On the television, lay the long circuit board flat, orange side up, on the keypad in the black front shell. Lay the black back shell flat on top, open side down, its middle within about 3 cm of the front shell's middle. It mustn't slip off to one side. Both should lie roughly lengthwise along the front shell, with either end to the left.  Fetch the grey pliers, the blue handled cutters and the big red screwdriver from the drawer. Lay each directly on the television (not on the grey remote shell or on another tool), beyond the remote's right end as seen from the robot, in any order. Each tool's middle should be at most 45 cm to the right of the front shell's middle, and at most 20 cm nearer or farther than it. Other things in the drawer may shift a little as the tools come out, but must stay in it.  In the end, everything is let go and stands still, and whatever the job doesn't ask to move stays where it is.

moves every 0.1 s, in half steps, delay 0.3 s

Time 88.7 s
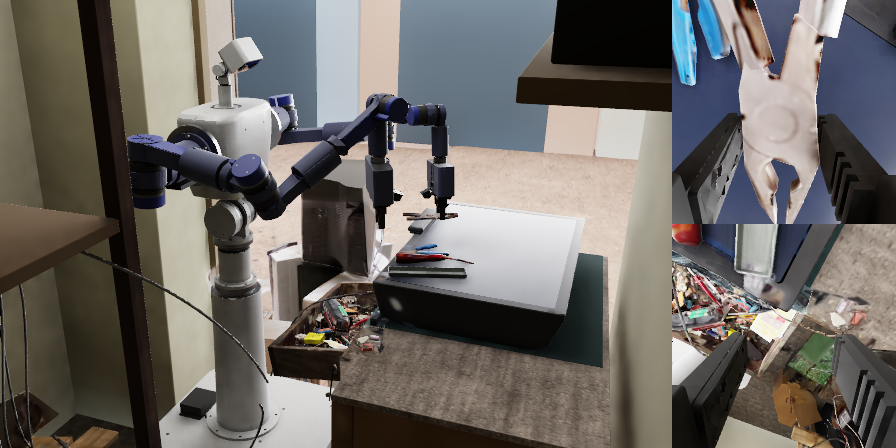C521 R525642625505600501509501400036e462609577 L576665690505599490491510599031e535606775

hold
hold
hold
hold
L500502500500500500514
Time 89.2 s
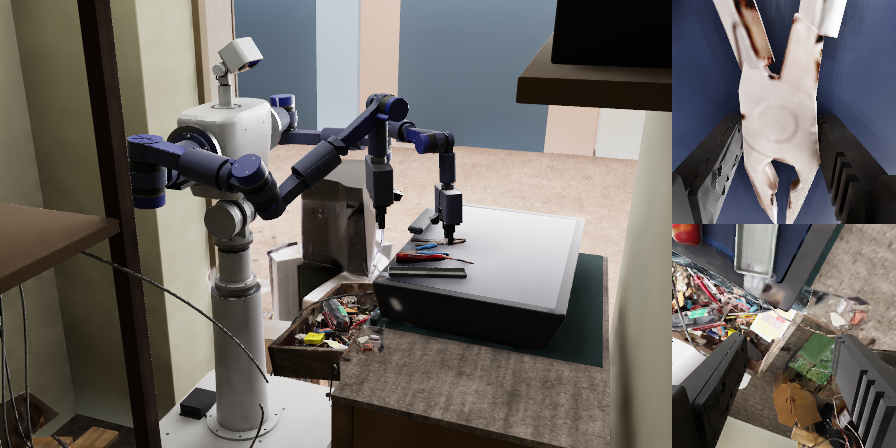C521 R525642625505600501509500400036e462609577 L580679689506599490491511599031e533613771

L500500500500500500508
hold
hold
hold
hold
hold
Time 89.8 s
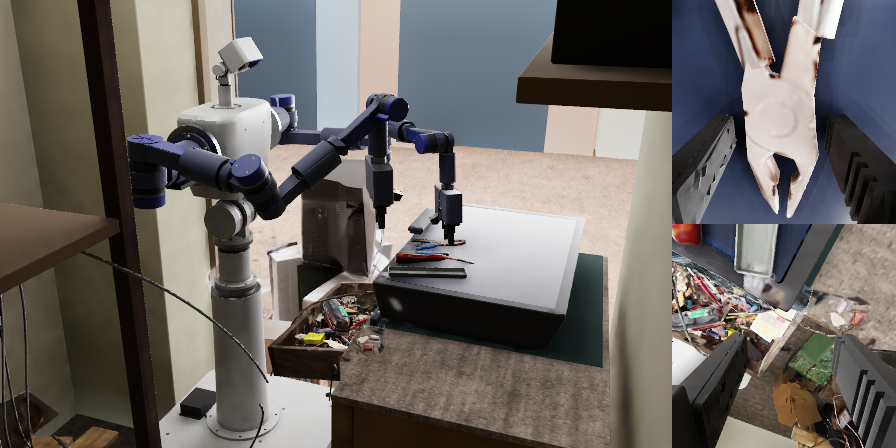C521 R525642625505600501509501400036e462609577 L580679689506599490491511599039e533613771

L500494500
L500486500
L495470510
L490460520
L485452541
L477448555
L473446567
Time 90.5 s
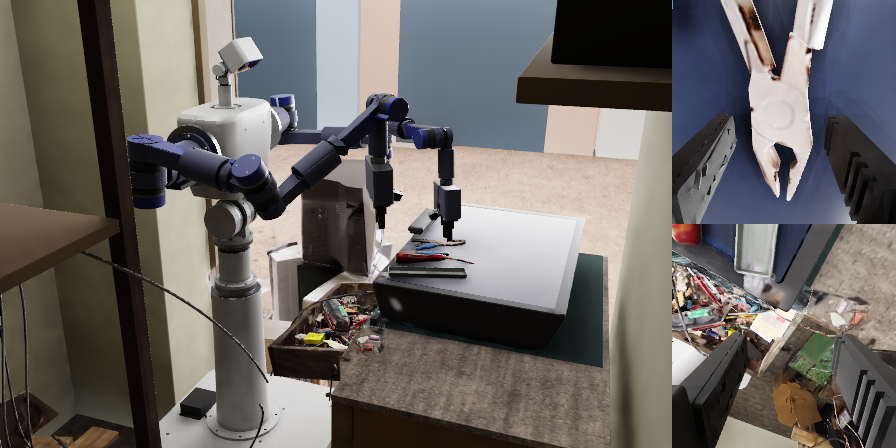C521 R525642625505600501509501400036e462609577 L579675690506599490492510599039e535611774

L469446573
L472452570
L476456562
L482468545
L489480529
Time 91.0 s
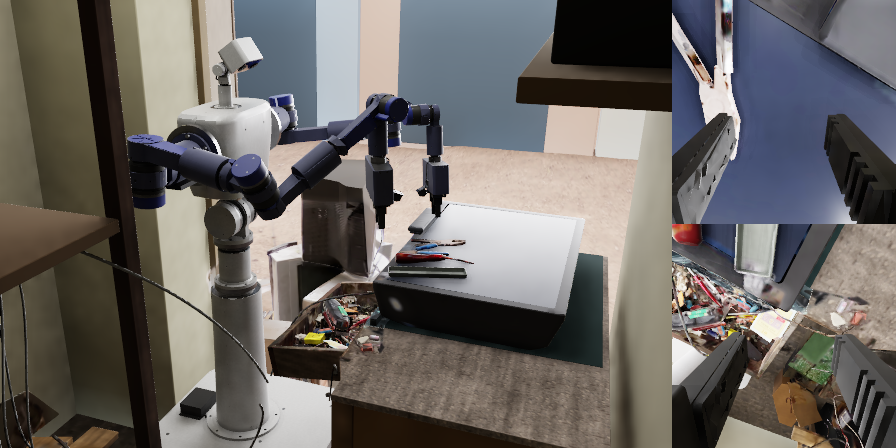C521 R525642625505600501509501400036e462609577 L571661705506599490492510599039e542605793

L495492515
L499498503
L500498500
hold
hold
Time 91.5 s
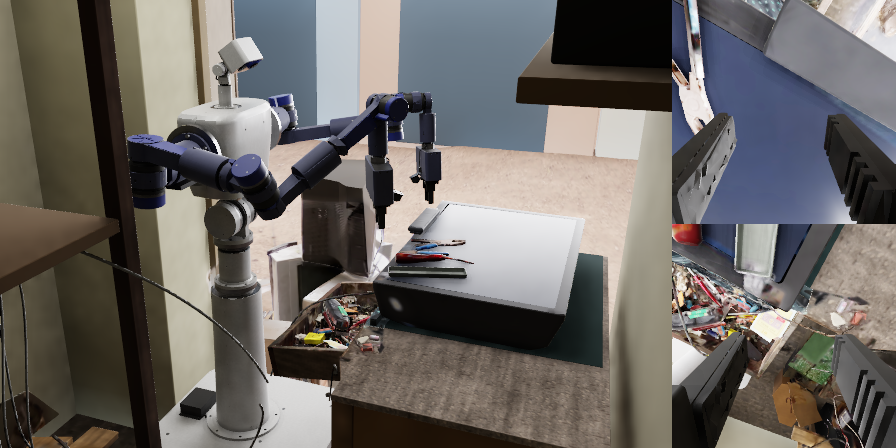C521 R525642625505600501509501400036e462609577 L568656714506599490492510599039e544603803

hold
hold
hold
hold
hold
